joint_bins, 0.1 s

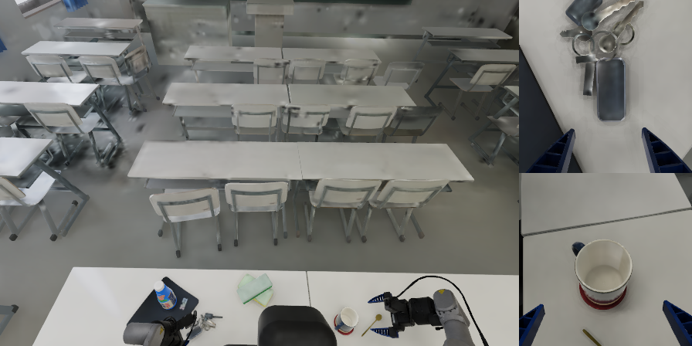R joints -17 -81 35 -54 39 -83 -33, 278 -432 174, 12 70 -71, 99 -17 0, 100. L joints 22 53 5 -112 -115 -65 -37, 225 356 54, 20 -27 -94, -82 -58 -1, 55. Camera -65 54 1361, 69 -1 -72, 1 -100 2

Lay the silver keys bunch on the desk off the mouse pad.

128 128 128 128 128 128 128 249 124 125 123 134 125 130 129 135
